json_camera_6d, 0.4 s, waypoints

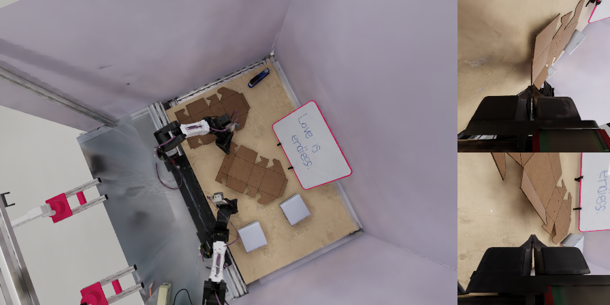R 34 260 1398, 28 -67 69, 77 -27 -57, 0. L -2 -4 1424, 53 62 58, 67 11 -73, 2. Camera 1490, 0 -9 -100
{"right": {"position": [0.034, 0.260, 1.398], "rotation": [-0.570, -0.690, -0.446, 0.773, -0.268, -0.575], "gripper": 0.000}, "left": {"position": [-0.002, -0.004, 1.424], "rotation": [0.515, -0.780, 0.355, 0.674, 0.113, -0.730], "gripper": 0.002}}

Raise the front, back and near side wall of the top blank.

{"right": {"position": [0.040, 0.257, 1.405], "rotation": [-0.747, -0.600, -0.286, 0.589, -0.399, -0.702], "gripper": 0.000}, "left": {"position": [-0.002, -0.004, 1.425], "rotation": [0.515, -0.780, 0.355, 0.674, 0.113, -0.730], "gripper": 0.000}}
